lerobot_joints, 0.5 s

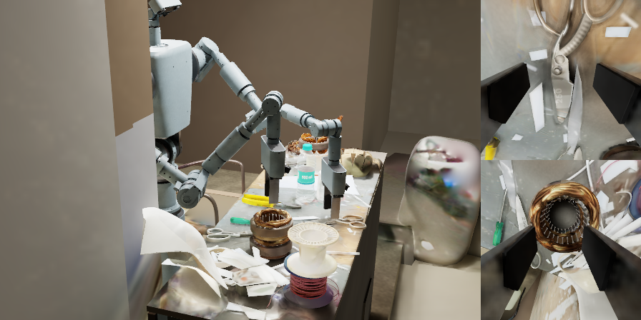R joints 145 -101 -95 -83 -3 139 -20, 480 -180 191, -1 0 -100, 49 -87 0, 50. L joints -140 -108 138 -46 -26 93 -75, 621 82 49, 1 0 -100, 49 -87 0, 74. Camera 948 -1737 902, -32 88 -34, 94 34 0
{"right_j1.pos": 144.7, "right_j2.pos": -101.0, "right_j3.pos": -95.0, "right_j4.pos": -83.1, "right_j5.pos": -3.4, "right_j6.pos": 138.6, "right_j7.pos": -20.3, "right_grip.pos": 57, "left_j1.pos": -140.2, "left_j2.pos": -107.7, "left_j3.pos": 138.0, "left_j4.pos": -45.9, "left_j5.pos": -25.7, "left_j6.pos": 92.8, "left_j7.pos": -75.0, "left_grip.pos": 84}

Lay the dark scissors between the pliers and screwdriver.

{"right_j1.pos": 144.7, "right_j2.pos": -101.0, "right_j3.pos": -95.0, "right_j4.pos": -83.1, "right_j5.pos": -3.4, "right_j6.pos": 138.6, "right_j7.pos": -20.3, "right_grip.pos": 56, "left_j1.pos": -139.8, "left_j2.pos": -107.4, "left_j3.pos": 141.0, "left_j4.pos": -41.2, "left_j5.pos": -27.7, "left_j6.pos": 87.2, "left_j7.pos": -75.0, "left_grip.pos": 83}
